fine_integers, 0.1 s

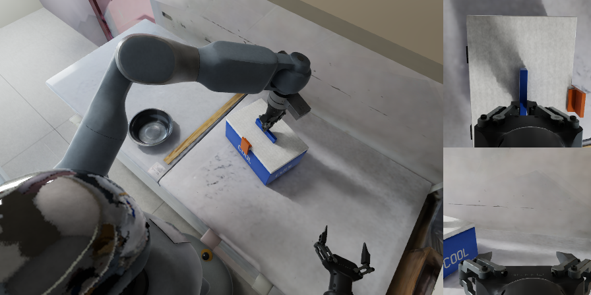R 423 -334 178, 93 25 -27, 26 -97 0, 103. L 578 47 153, 3 9 -100, -96 27 0, 12. Camera 117 -136 883, 36 31 -88, 65 -76 0
42319,-33445,17761,-23630,-3053,-17938,10320,57808,4712,15301,-18554,24421,819,1194

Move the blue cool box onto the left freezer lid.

42320,-33445,17761,-23630,-3053,-17938,10320,57805,4712,15301,-18572,24383,827,0
